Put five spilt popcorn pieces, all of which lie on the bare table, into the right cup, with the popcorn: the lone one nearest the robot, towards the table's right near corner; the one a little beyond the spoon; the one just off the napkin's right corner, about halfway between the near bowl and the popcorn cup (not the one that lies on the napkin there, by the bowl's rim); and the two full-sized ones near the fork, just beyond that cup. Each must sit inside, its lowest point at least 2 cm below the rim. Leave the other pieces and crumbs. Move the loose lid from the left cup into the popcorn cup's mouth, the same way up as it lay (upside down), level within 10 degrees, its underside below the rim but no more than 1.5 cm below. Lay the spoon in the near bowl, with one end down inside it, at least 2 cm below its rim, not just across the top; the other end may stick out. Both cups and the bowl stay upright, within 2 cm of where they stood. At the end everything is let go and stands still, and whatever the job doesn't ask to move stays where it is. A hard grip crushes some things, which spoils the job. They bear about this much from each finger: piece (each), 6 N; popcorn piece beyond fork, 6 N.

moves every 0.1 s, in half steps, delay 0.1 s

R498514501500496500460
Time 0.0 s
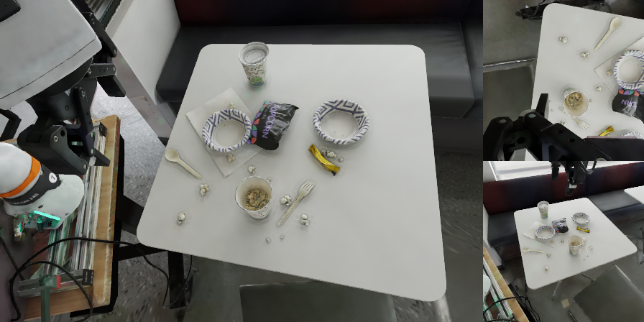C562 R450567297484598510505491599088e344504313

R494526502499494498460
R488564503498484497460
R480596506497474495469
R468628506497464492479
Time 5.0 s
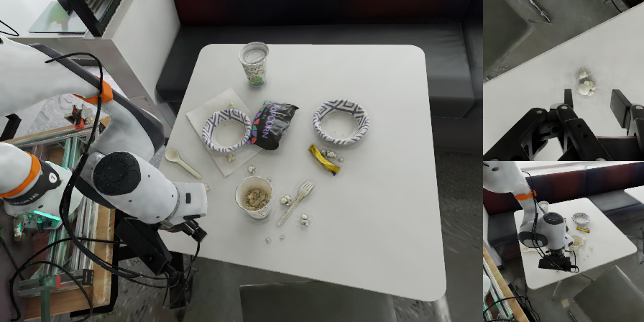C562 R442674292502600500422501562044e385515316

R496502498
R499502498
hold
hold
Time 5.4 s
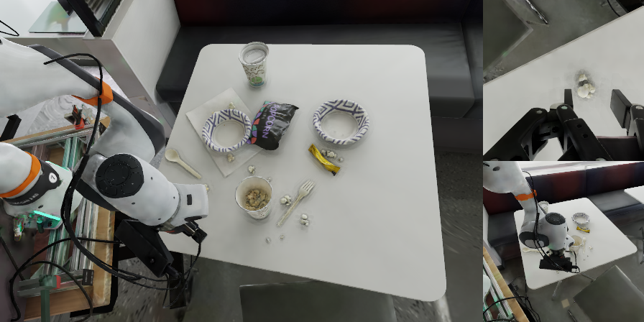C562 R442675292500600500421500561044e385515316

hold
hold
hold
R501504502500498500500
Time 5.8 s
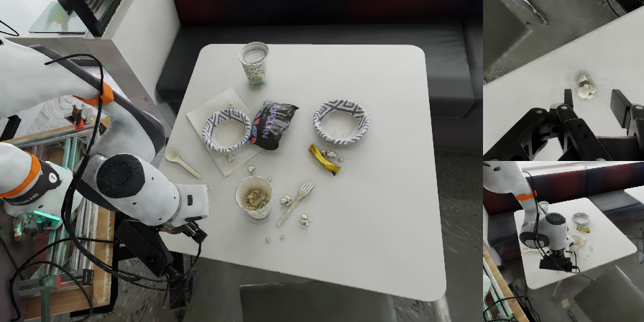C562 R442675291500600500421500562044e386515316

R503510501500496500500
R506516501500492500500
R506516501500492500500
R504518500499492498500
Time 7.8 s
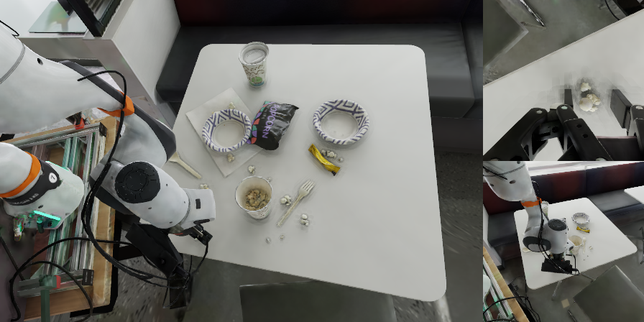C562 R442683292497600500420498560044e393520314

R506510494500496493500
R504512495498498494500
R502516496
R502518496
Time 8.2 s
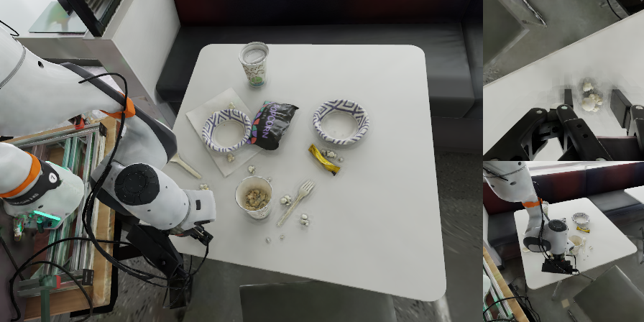C562 R443684292498600500420498560044e394521314

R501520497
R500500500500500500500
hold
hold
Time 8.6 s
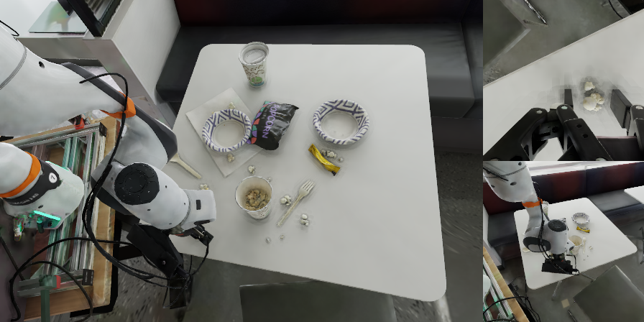C562 R443684292499600500420499561044e394521314

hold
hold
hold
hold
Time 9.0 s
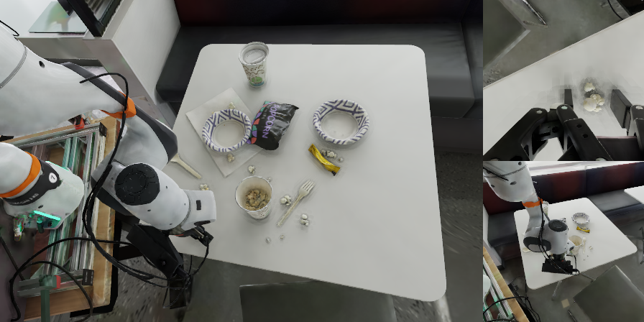C562 R443684292498600500421499561044e394521314

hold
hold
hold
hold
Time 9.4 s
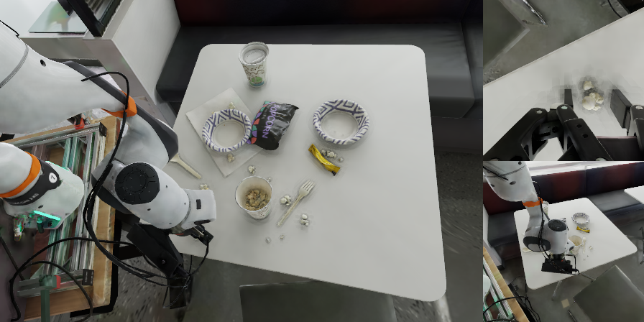C562 R443684292499600500421499561044e394521314

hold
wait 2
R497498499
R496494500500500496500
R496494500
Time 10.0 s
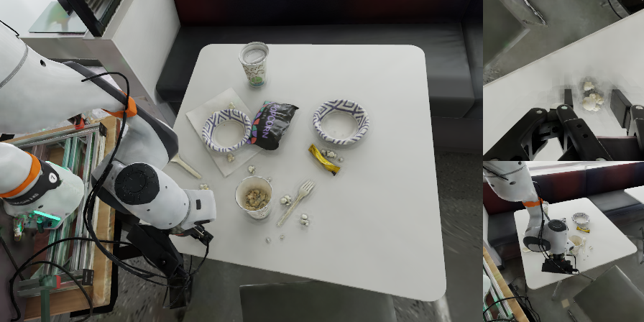C562 R443684292499600500420499560044e394521314

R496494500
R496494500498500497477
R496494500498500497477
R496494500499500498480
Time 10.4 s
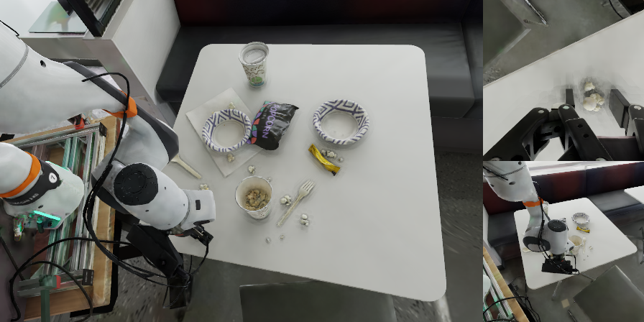C562 R443684292499600500420499560041e394521314

R492496503500500500490
R490496504
R490496504
R494486502
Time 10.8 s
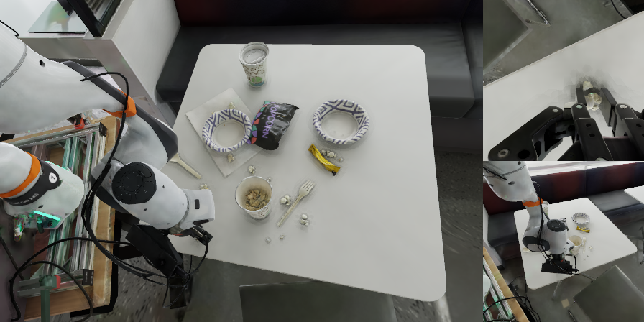C562 R443683292500600500420500560021e393520314

R498476501
R514446503
R526420507
R544390517
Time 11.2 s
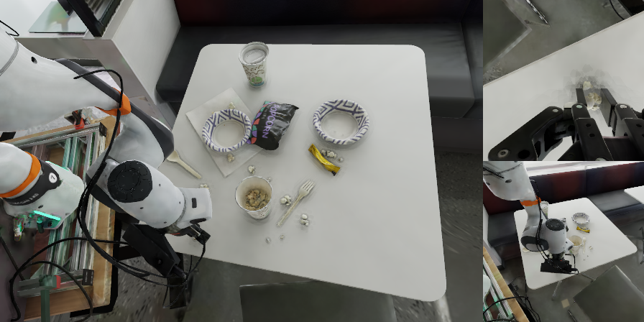C562 R442681292500600499420500559021e391518315

R558370527
R569360534
R574358534
R585370534
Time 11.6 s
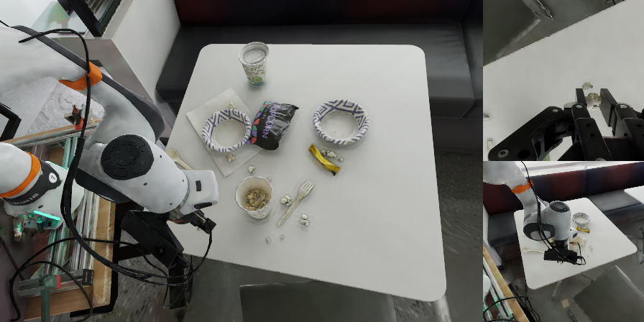C562 R450664295501600500419501559021e379512317

R594382533
R600416531499506503500
R601446529498504504500
R589474524496504505500
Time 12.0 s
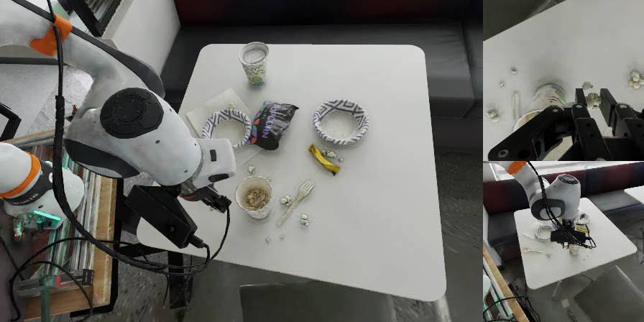C562 R463647301502600502419501559021e372508317

R590494523494504506500
R595508527494504506500
R586532524496506505500
R574554520497506507500
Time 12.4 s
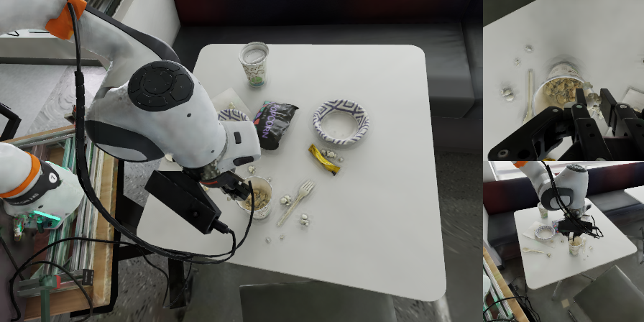C562 R473644305503600501419502559021e376510319

R551570513497506507500
R536572505499504506500
R532564501
R531548500
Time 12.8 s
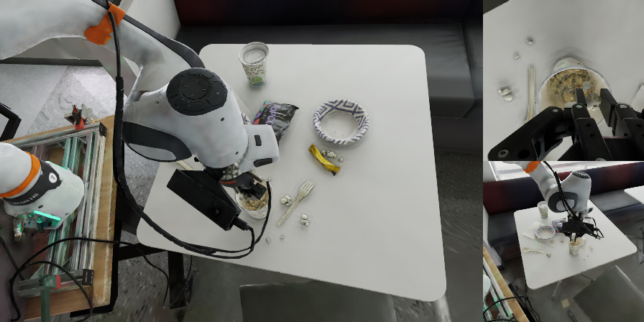C562 R477652307500600501420499560021e385515321

R529538498
R528530496
R527528497
R527528497
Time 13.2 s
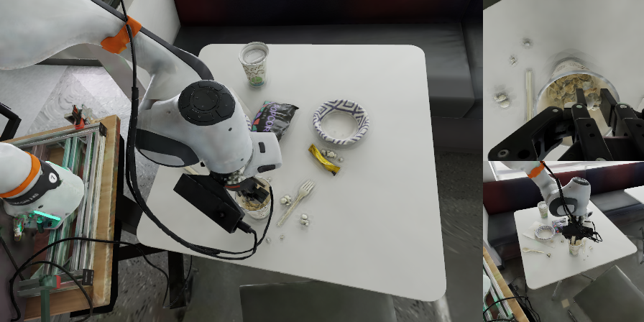C562 R478657307499600501420499560021e389517322

R525526498
R525528498
R525526498
R525522498
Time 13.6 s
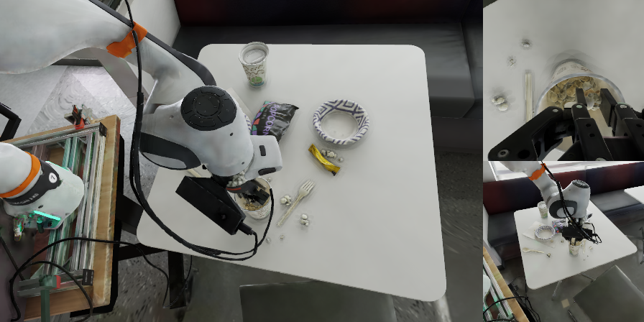C562 R478660307499600501420499561021e390518322

R525516498
R525512498
R525510498
R521510499
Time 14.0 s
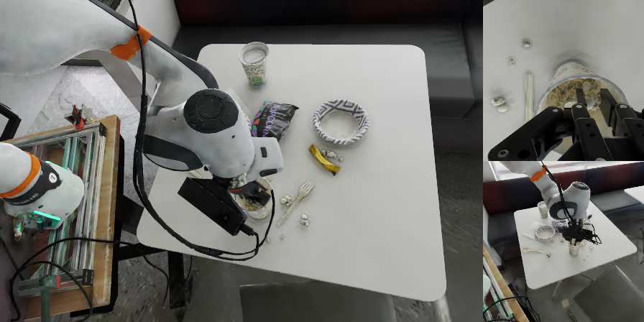C562 R479661307499600501420499560021e392519322

R515508498
R509506499
hold
hold
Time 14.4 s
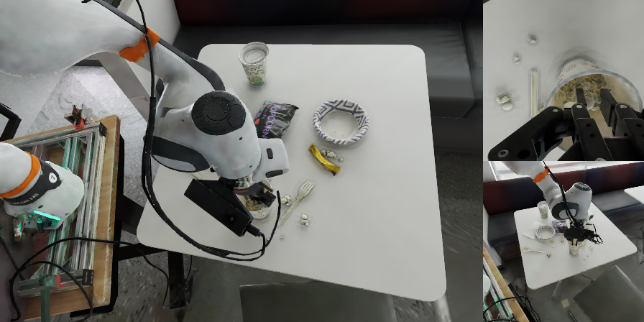C562 R481662306500600500420500560021e394521323

R498496501
R497496502
R496496500
R496496500
R496496500
R496496500
R496496500
R496496500
R496496500
R496496500
R496496500
R496498500
R496498500
R496500500
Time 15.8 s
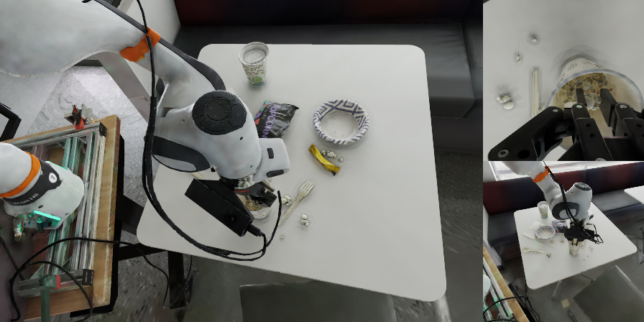C562 R482662306500600500420500560021e394521323

hold
hold
hold
hold
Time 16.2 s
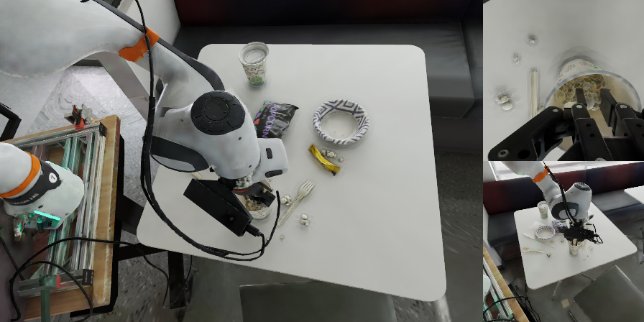C562 R481662307500600500420500560021e393521323

hold
R502500499499500498506
R502500499499500498506
R500500500500500500505
hold
R500484500
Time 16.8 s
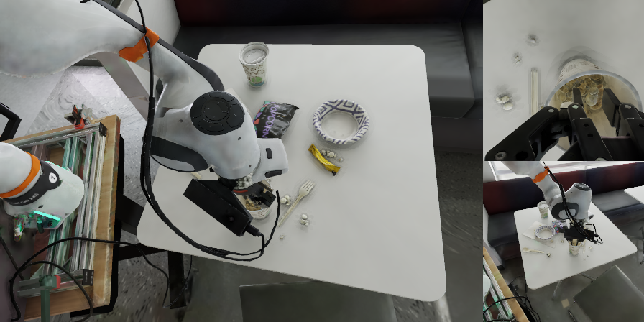C562 R481662306500600500420500560027e393520322

R500470500
R498432501
R496398500
R491378501498500504511
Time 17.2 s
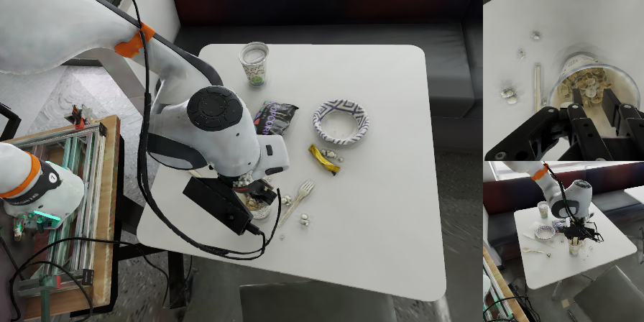C562 R482658307502600501420501560027e391519322

R490370499498502504511
R494386499498502504509
R500406496496502505500
R531442485494492506500
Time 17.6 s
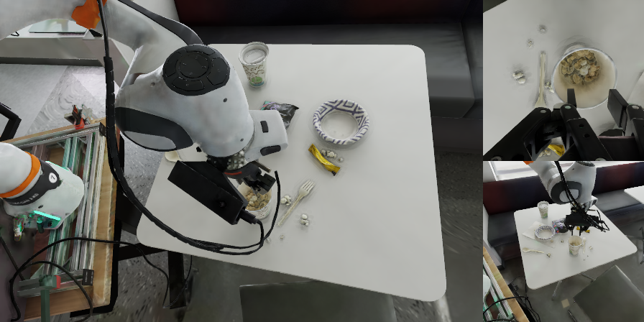C562 R482640307503600502419501558038e381513320

R563472477494482506500
R597494467494470506500
R621508456493460507500
R629518457495460508500
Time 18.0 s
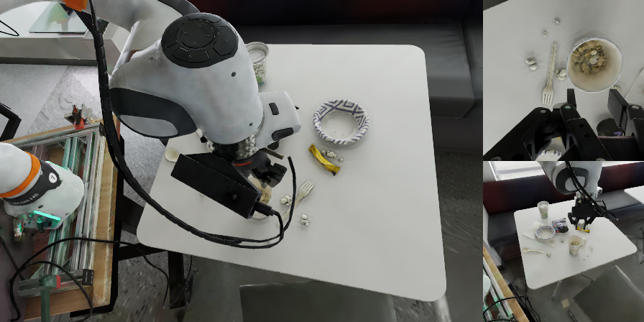C562 R489632305504600501413502550039e382513320

R629524461496462509500
R614526471498468508500
R599526477500474507500
R573546485500482507500
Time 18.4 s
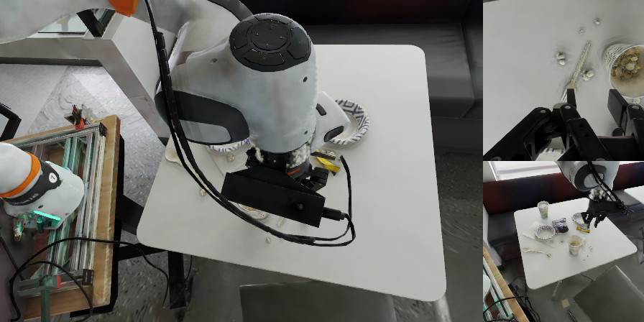C562 R504632300503600499405503533039e393520320

R551566491502488506500
R530608495502494506500
R522642498
R521660496
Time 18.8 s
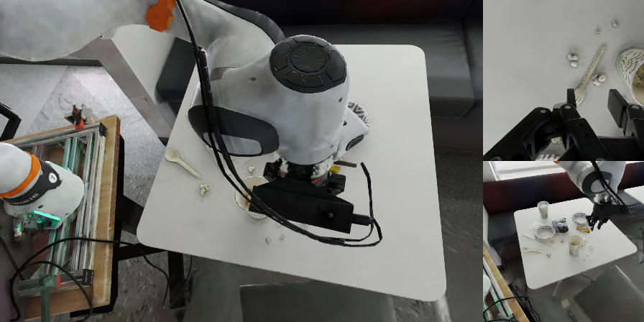C562 R510640299501600499404501526039e401527319

R521664496
R519650497
R519632497
R522604498
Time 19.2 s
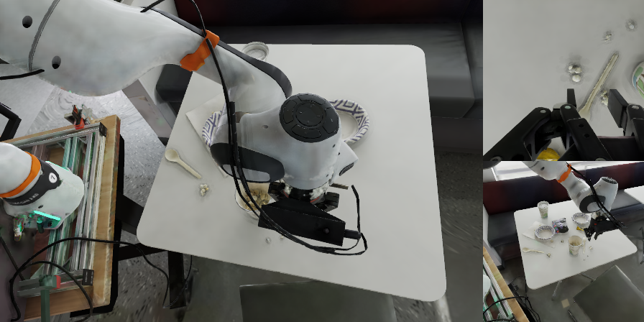C562 R509662298500600499403500526039e409536319

R522586498
R522564498
R521548499
R519534500
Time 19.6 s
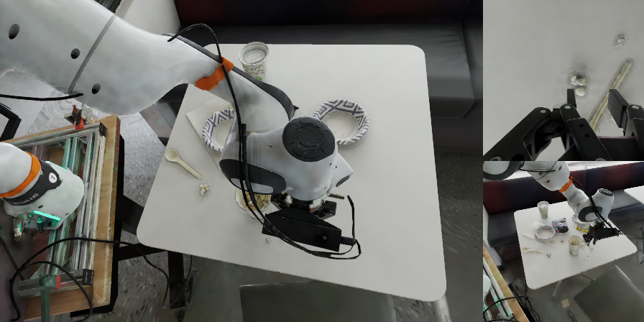C562 R510673298499600499403500526039e413542319

R517526501
R517520501
R514520500
R513518499
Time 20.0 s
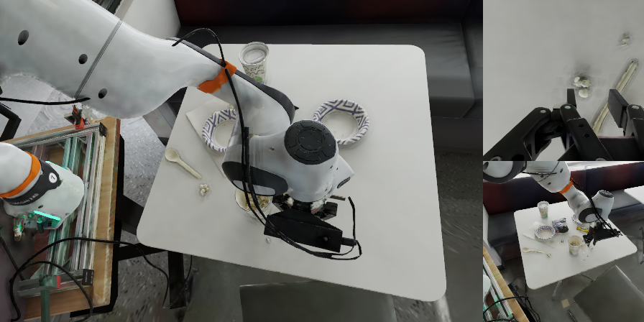C562 R511674298500600499403500526039e414543318

R509516499
R504510500
hold
hold
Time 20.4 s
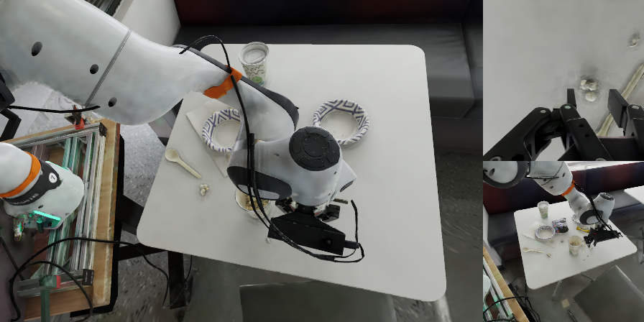C562 R512677298500600500404500526039e415546318

R498494501
R498494501
R496496500
R496496500
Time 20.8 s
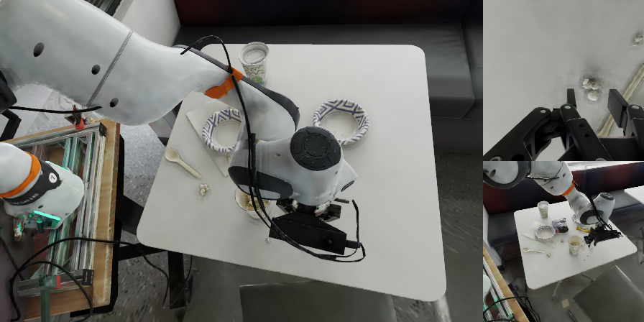C562 R513677298500600500403500526039e415546318

R494496502
R494496502
R494496502
R494496502
R494496502
R494496502
R494496502
R494496502
R494498502
R494498502
R496498500
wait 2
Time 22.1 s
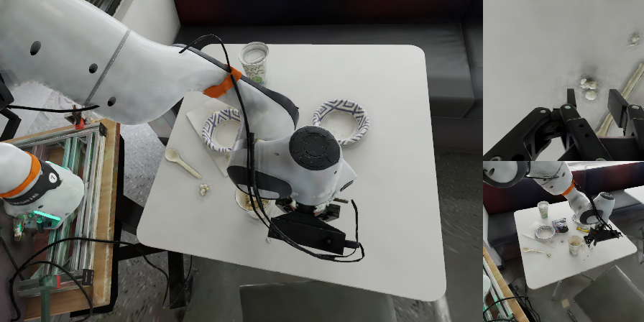C562 R512676298500600500404500526039e415546318

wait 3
R500512500
R500524500
R502534499
R503542498
R510542496
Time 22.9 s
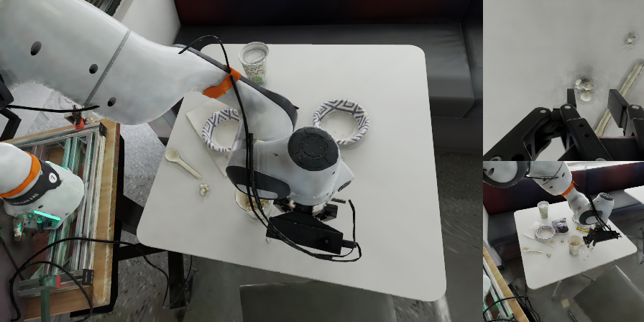C562 R511678299499600500404499526039e415546318

R513538494
R517530494
R520522494
R523518495498500494500
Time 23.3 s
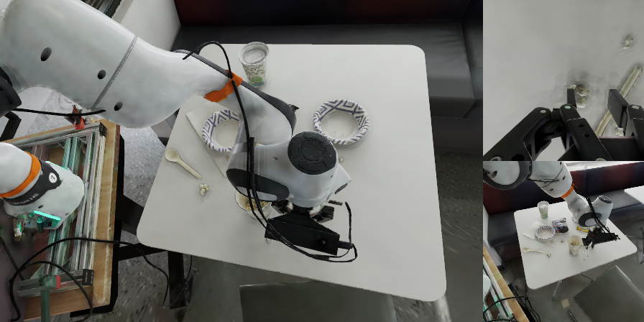C562 R509681299497600500404497526039e416547318

R523516495498500494500
R520516494500500496482
R516512495501500497482
R512508497501500497484
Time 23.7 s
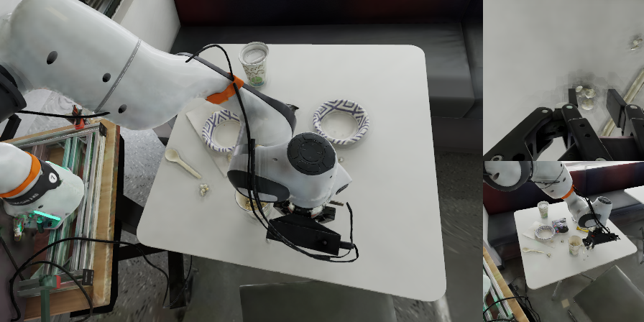C562 R511682298499600500403499526031e416548318

R508502497502500499494
hold
hold
R497486502
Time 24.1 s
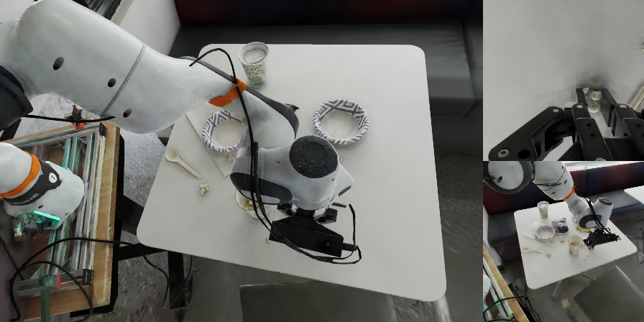C562 R512683298500600500403500526020e417550317

R495476503
R493454504
R487432506
R480414506
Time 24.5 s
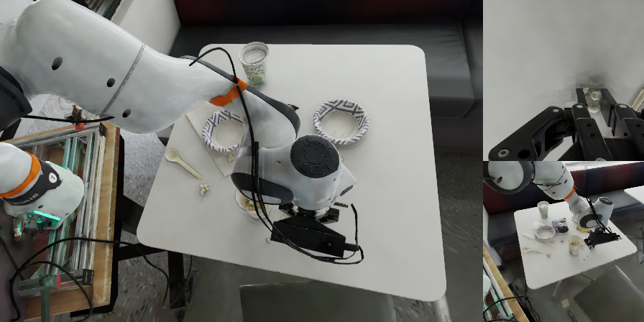C562 R514681298501600500403501526020e417549317

R469404508
R459402507499500506500
R454404506497500507500
R448406504495500508500
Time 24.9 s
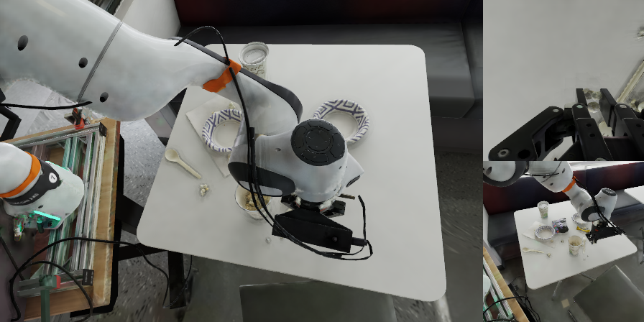C562 R516670299503600501404503526020e414543317

R446408504495500508500
R444410505495500508500
R444410505495502508500
R430422509494502509500
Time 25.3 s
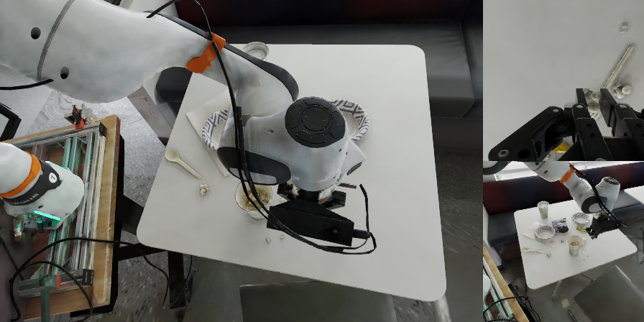C562 R514659300503600502403503525020e409536317

R417432515494502509500
R402454521494504509500
R391470526494504509500
R387480527494504506500
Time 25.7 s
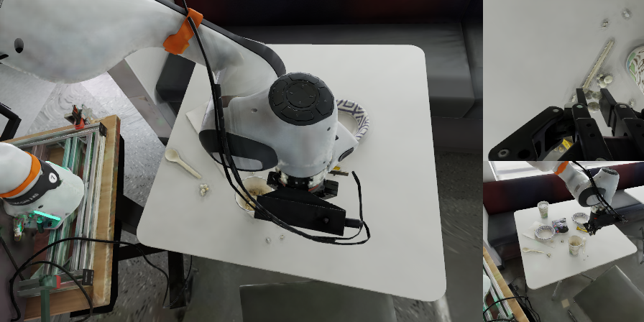C562 R508651302502600502403501524020e403529318

R387484527493506504500
R390486524492506503500
R390484524494506502500
R398490522494504502500
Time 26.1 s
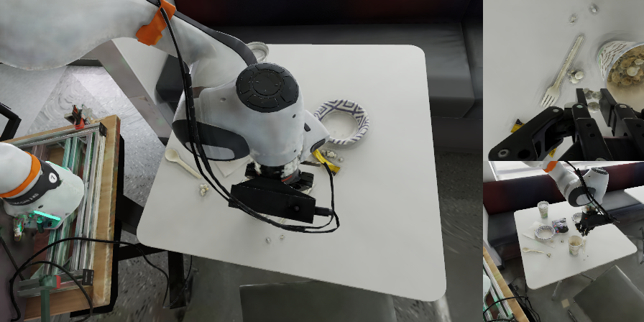C562 R497651307500600502403500524020e397523320

R404496520494504502500
R423510513494504502500
R439520508494506499500
R456530502494506499500
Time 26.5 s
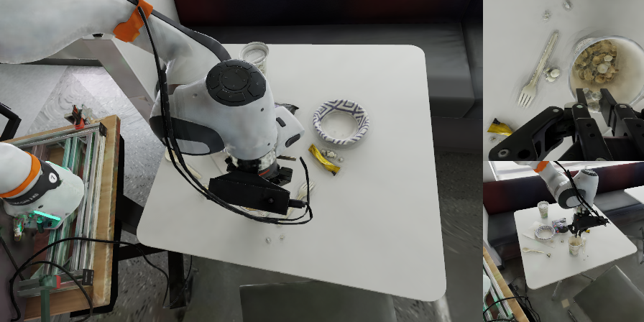C562 R488652311500600502403499524020e392519320

R466530498496506500500
R474524500496504500500
R479524501496504500500
R482522502
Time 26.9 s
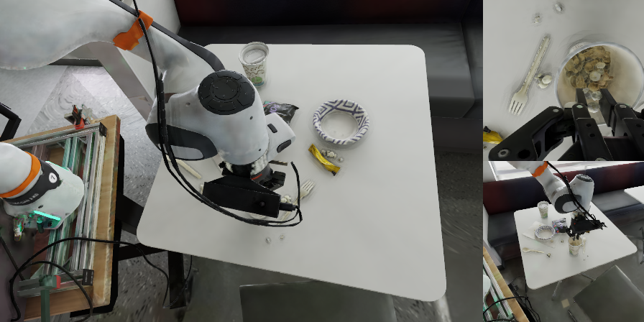C562 R485657310500600501403500524020e392519321

R485522502
R485522502
R485516502
R485516502
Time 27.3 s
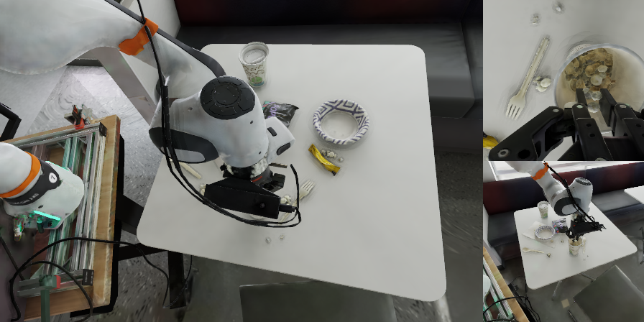C562 R485660310500600501403500524020e394521321

R485516502
R487512501
R487508501
R487502501
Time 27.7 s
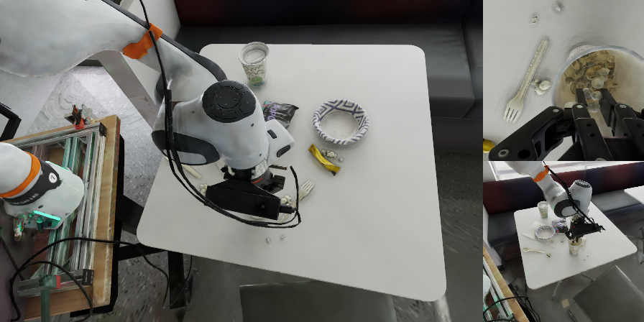C562 R485662310500600500403500524020e395522321

R487500501
R488498503
R488498503
R488498503
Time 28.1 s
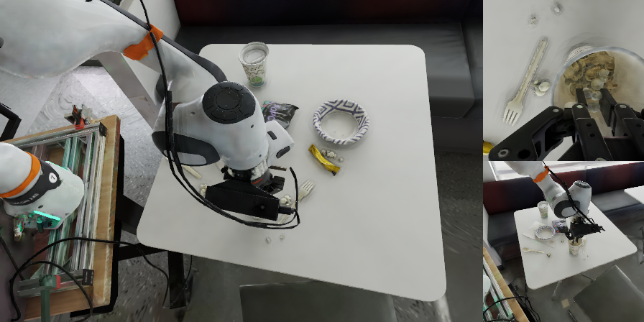C562 R485663310500600500403500525020e395522321

R489496502
R492494503
R496492500
R497490499
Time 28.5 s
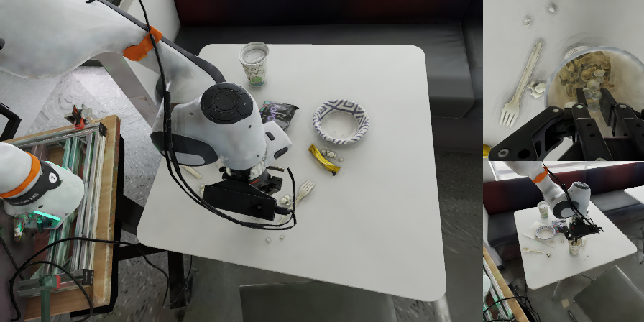C562 R484663311500600500404500526020e395522321

R498492497
R498496497
R498500497
R498502497
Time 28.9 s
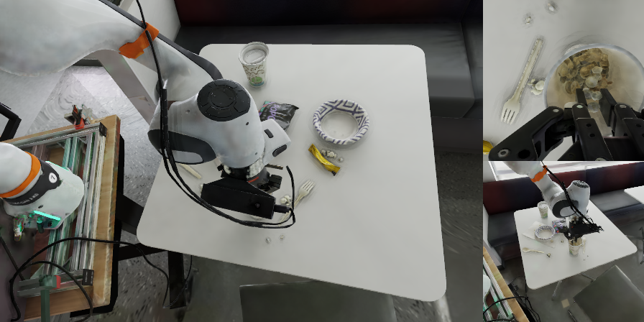C562 R483662311500600500404500526020e394521321

R500502496
hold
hold
hold
